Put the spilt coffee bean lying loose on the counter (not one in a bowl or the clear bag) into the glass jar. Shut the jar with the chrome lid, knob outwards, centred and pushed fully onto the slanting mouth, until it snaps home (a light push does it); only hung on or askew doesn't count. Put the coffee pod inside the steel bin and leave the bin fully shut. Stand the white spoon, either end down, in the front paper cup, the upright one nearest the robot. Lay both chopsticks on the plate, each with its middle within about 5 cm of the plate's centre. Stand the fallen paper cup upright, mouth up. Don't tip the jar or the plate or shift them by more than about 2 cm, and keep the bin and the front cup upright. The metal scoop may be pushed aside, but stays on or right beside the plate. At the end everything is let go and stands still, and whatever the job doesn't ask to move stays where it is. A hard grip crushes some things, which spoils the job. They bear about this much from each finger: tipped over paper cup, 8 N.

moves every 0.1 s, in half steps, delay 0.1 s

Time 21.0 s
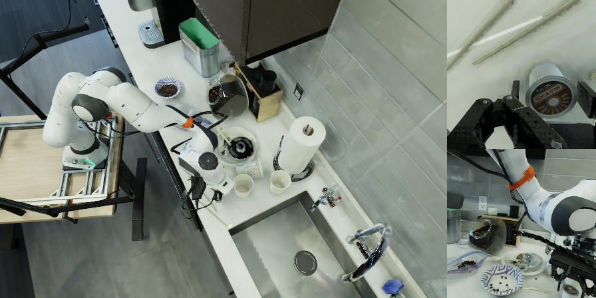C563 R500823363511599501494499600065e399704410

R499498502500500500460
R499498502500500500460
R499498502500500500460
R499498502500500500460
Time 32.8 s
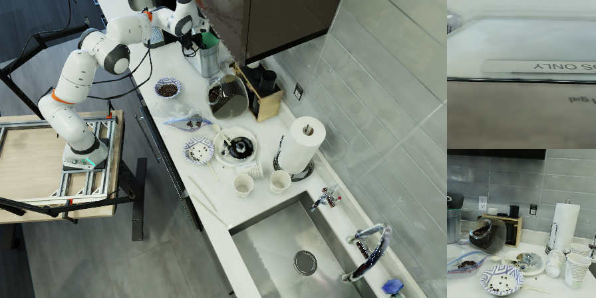C563 R472810564514599506440504580050e387716471

R504520515505498506515
R503514517505498506515
R503510517507498508515
R504508515507498508508
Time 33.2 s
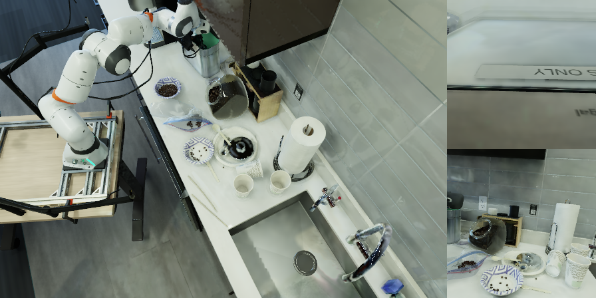C563 R472812564514599506440504580061e388717471

R502510514505498506500
R505510511505498504500
R504510508
R501506506
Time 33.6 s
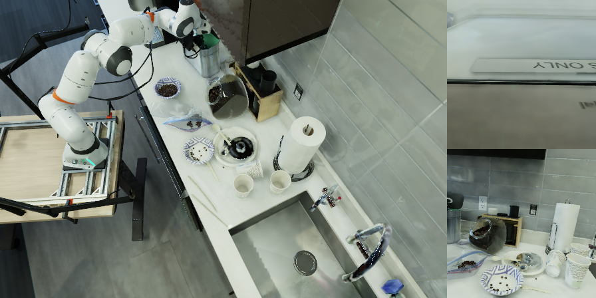C563 R472812565512599508440501580065e389718471

R499500504
hold
R499496502
hold
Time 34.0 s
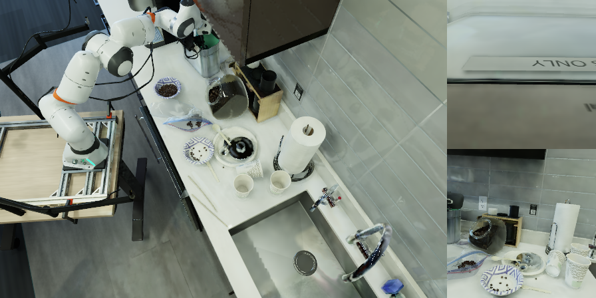C563 R472813566511599508440500580065e389719472

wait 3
R501472498502500497500
R501446498505500494500
R500406497508500489500
R498374493511500485500
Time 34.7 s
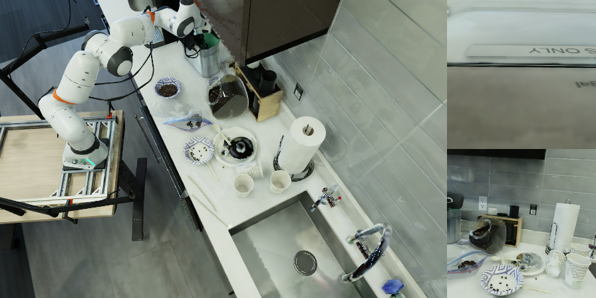C563 R474810567513599510440499580065e388718471

R491354486517500477500
R484346478518500471500
R478352472522500467500
R474358464523502462500
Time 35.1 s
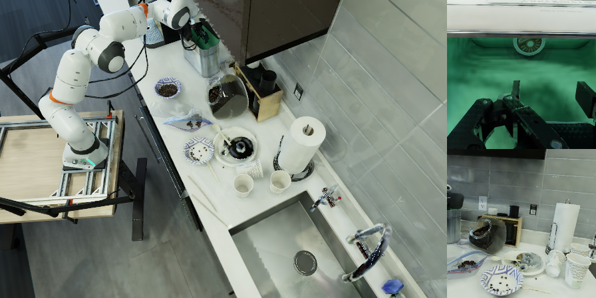C563 R476788570523595522439497579065e384707466

R480378463517494460524
R487396463511488458524
R498424469498478462521
R508446476492470464512
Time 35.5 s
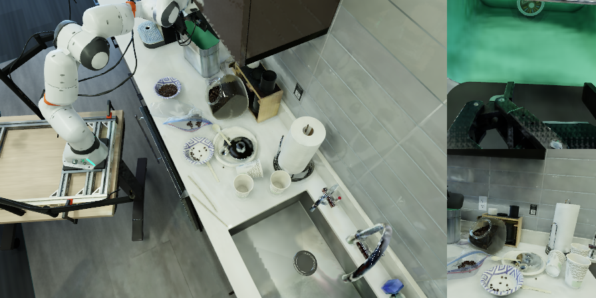C563 R476768569540586533435501576081e376695458

R515464483483464465500
R523472489479462467500
R528474493479460467500
R532472494478460469500
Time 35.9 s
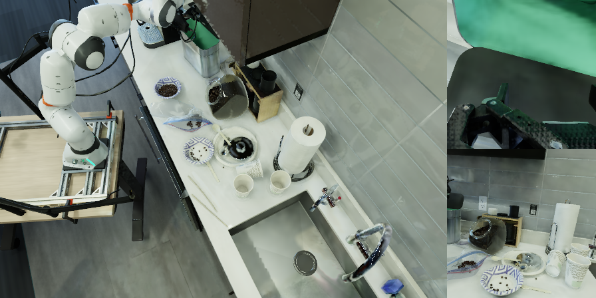C563 R477762568546581536426514565088e374693455

R537468497479460467500
R536466502478458466500
R537464507479458467500
R537466510478458469500
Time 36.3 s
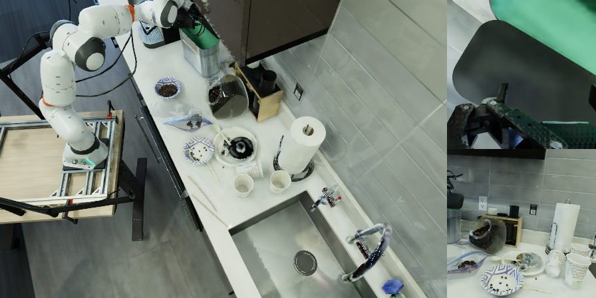C563 R482759568551578538418531548088e374693455

R541468512478458469500
R544470515479458467500
R540476517482462470500
R537480514484468474500
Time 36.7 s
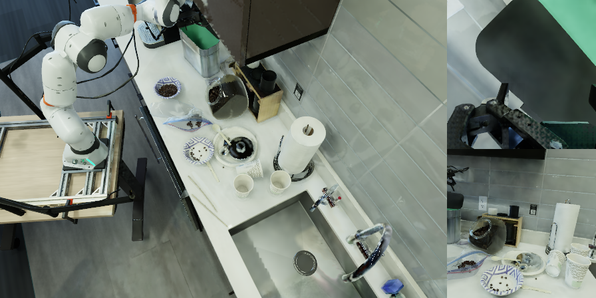C563 R486753568554574541416548524088e376693453

R527488514489478482500
R519494511494486488500
R520508517496492492500
R526522522498496493500
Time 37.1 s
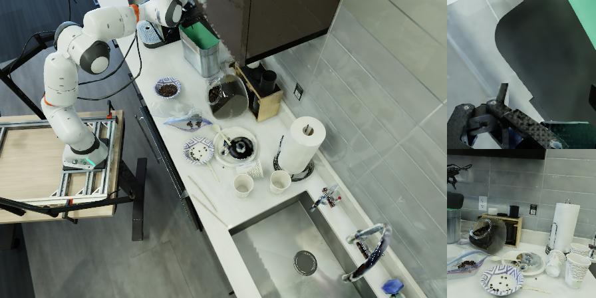C563 R489751569555572543418555512088e379695454

R533534526
R538540530
R533540526
R526536522
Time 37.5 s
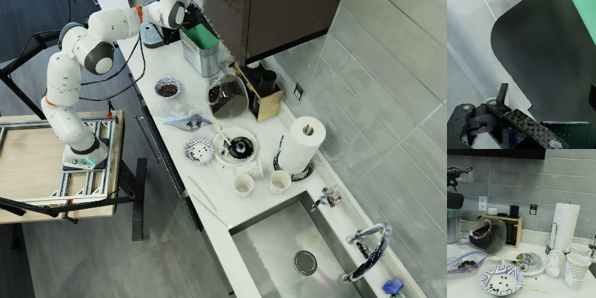C563 R492756571554572543418556511088e381697455

R505522504
R485510487
R467500471
R452496457
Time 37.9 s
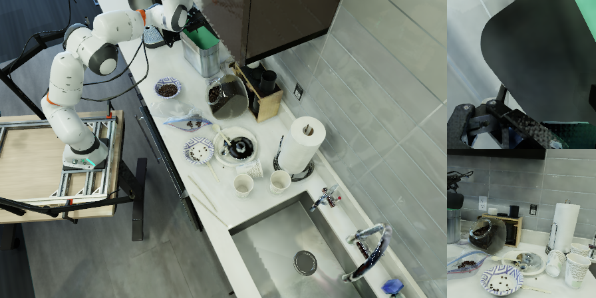C563 R493759572554571544418556510088e383700457

R439498448
R429502441
R427506437
R426510436
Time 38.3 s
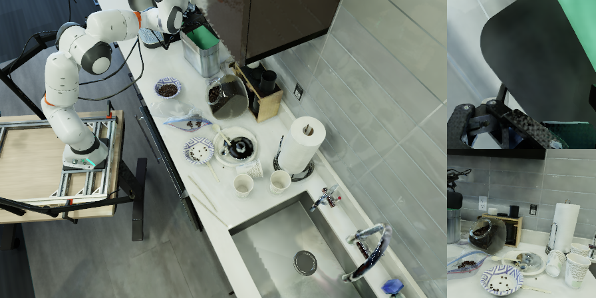C563 R488757568555570545419558510088e379695453

R425520433
R425526433
R432538438
R437546444
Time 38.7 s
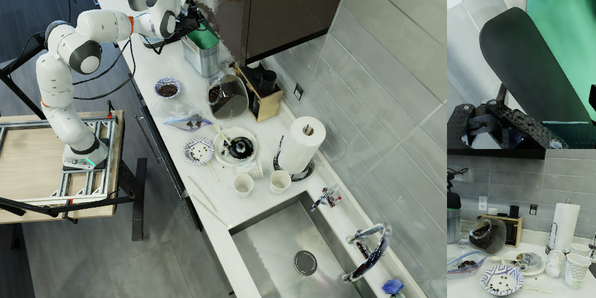C563 R480759563555571544419557510089e373689449

R445548453
R452546460
R459538465
R462532470
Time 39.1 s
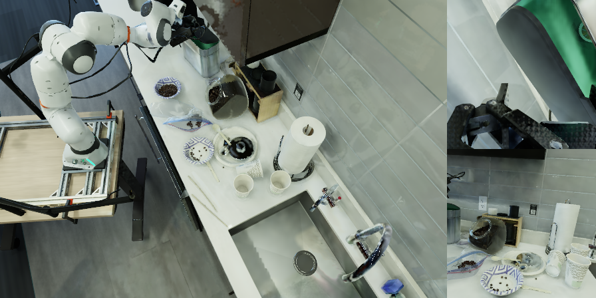C563 R473768556555571544419557510089e370687446

R462522470
R464514471
R464516471
R464508474
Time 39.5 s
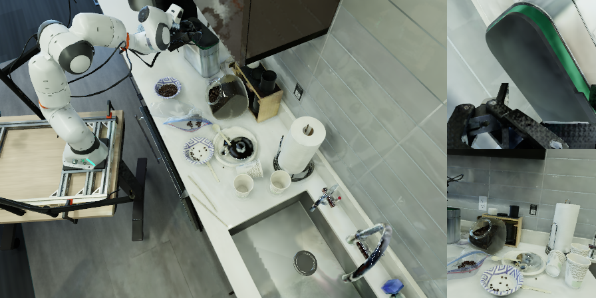C563 R471771554556571544419558510088e368686446

R469498478
R469492478
R469490478
R469490478
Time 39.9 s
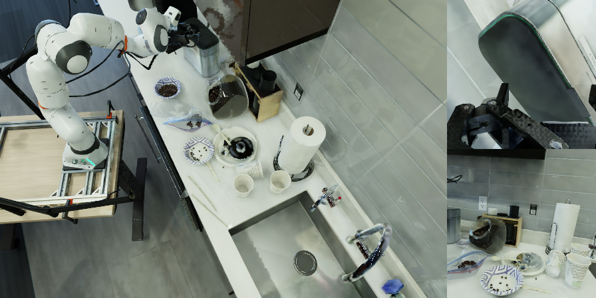C563 R467773552555571543419557510088e367685445

R474492481
R479494485
R484496488
R485496489
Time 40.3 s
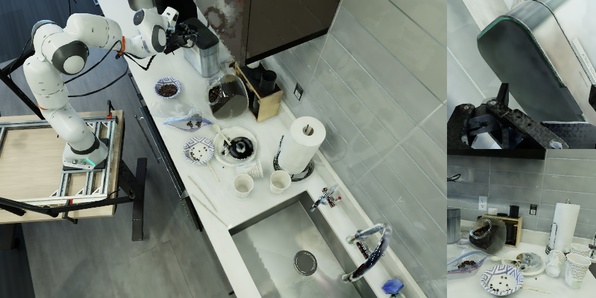C563 R466772550556571543419557510088e365684443

R487496491
R488496493
R490496493
R492496494
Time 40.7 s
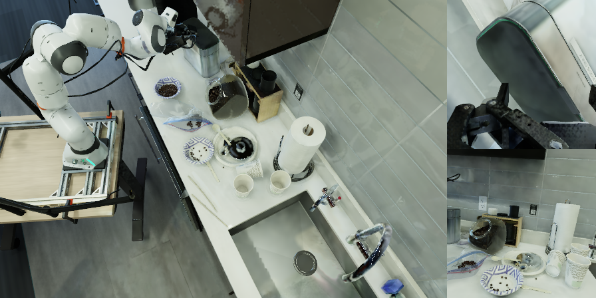C563 R465772549556571543419558510088e364683443

R495498496
hold
hold
hold
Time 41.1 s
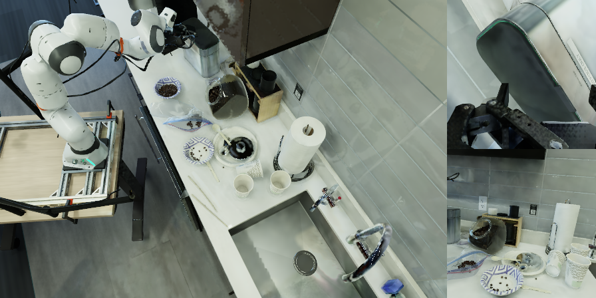C563 R464771549556571543419558511088e363683442

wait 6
R491496481500502503500
R481490459
R478492432503516510500
R478492407508530516500
R481494394509542521500
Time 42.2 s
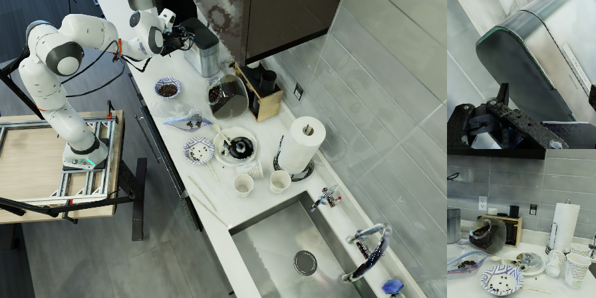C563 R462771545556571543418556513088e361682440

R484498387510548524500
R483500388510550527500
R483502388510550527500
R483504388509550529460
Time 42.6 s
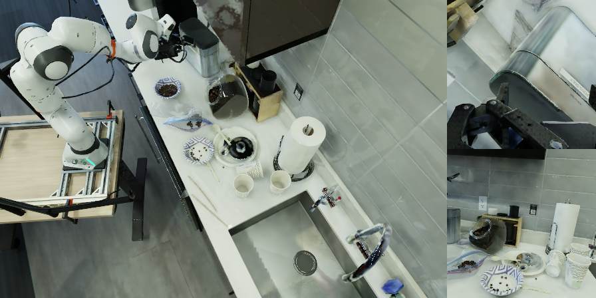C563 R462771533557574536418548532088e357679434

R481506390509552529460
R481506390512552528460
R480504391512550528460
R480504391512550528460
